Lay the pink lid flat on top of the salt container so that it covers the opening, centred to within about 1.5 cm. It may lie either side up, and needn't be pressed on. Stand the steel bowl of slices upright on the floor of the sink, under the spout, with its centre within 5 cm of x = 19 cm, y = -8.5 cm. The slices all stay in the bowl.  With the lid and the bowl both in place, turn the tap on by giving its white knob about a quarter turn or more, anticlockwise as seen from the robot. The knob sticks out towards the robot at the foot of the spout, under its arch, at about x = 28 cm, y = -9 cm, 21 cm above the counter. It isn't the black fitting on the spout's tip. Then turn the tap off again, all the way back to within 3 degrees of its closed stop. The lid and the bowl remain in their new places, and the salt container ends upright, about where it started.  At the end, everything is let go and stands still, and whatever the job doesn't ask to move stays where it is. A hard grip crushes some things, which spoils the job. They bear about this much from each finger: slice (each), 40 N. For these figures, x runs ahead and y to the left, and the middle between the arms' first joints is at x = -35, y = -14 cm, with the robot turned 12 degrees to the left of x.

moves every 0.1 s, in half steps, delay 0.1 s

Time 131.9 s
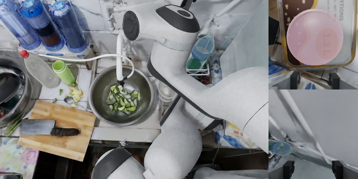C568 R548627374566544560528410535060e575587241 L585729313511599503471501596044e500628238

L513534506502490501500
L507520505
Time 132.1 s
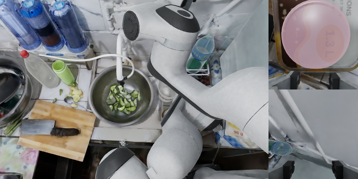C568 R548627374566544560528410535060e575587241 L586733313511599504468500595044e502631239

L503514503
L497508501
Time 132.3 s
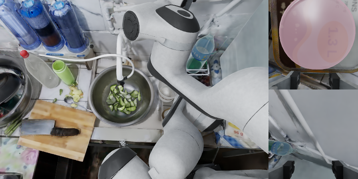C568 R548627374566544560528410535060e575587241 L587735314511599504466500594044e503632239

L498504499
L489500496
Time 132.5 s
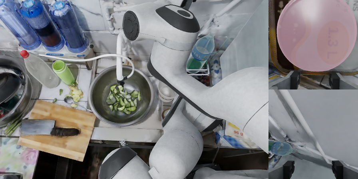C568 R548627374566544560528410535060e575587241 L586735314511599504466500594044e503633239

L479500493
L479498493
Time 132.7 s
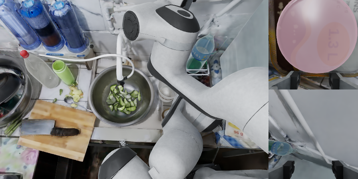C568 R548627374566544560528410535060e575587241 L585736313510599504466500594044e502632239

L483500494
L493500495
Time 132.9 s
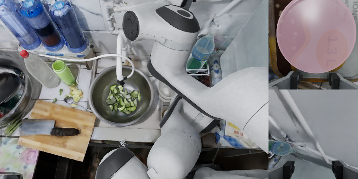C568 R548627374566544560528410535060e575587241 L583735313510599504466500594044e501630239

hold
hold
